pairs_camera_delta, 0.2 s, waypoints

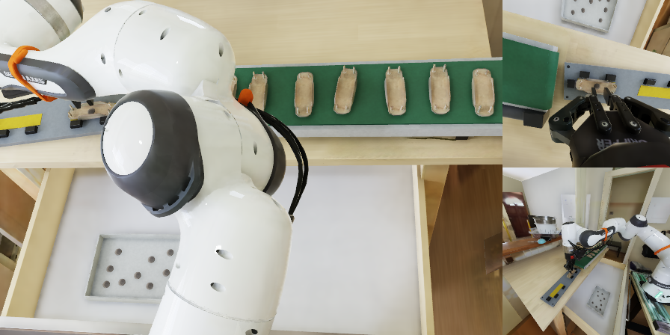R -323 -130 1077, 18 50 85, -98 20 8, 22. Camera 848, -17 -49 -85

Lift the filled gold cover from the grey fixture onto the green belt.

position x=+3 y=-2 z=-7 rotation rx=-7.6 ry=-21.5 rz=-37.1 grip=+2
